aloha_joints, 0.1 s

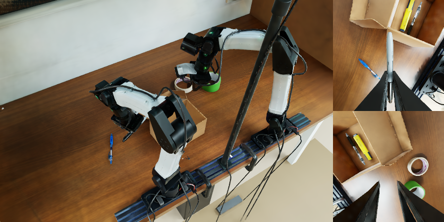R joints 32 99 84 -64 -5 -38, 299 -46 159, 10 18 -98, 93 -37 2, 36. L joints 14 80 62 -72 15 79, 235 266 148, 6 -25 -97, -89 -44 5, 10. Camera -395 496 1045, 55 -32 -77, -50 -86 0
[0.252, 1.404, 1.090, -1.250, 0.260, 1.370, 0.11, 0.563, 1.734, 1.461, -1.119, -0.090, -0.665, 0.39]

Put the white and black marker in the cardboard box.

[0.116, 1.336, 1.067, -1.266, 0.258, 1.246, 0.00, 0.513, 1.778, 1.507, -1.104, -0.089, -0.655, 0.38]
